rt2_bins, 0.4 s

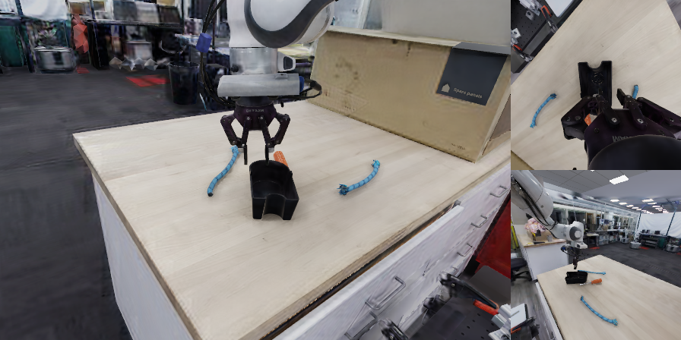R 553 193 110, -14 -4 -99, 61 79 -12, 40. Camera 103 558 390, 69 -56 -47, -59 -80 9

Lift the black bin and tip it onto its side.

0 135 124 125 147 155 130 141
